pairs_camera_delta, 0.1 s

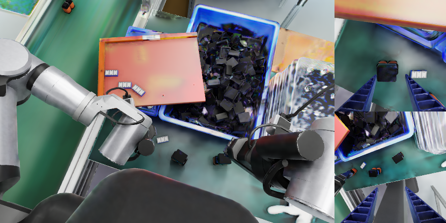R 174 123 565, -8 13 99, 81 59 -1, 57. L -99 80 780, -4 6 100, 98 -21 5, 59. Camera 835, 0 -32 -95

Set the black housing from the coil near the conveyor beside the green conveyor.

R: position x=+0 y=+0 z=+0 grip=+1 | L: position x=-5 y=-1 z=-3 rotation rx=-0.3 ry=-0.4 rz=+0.7 grip=+4
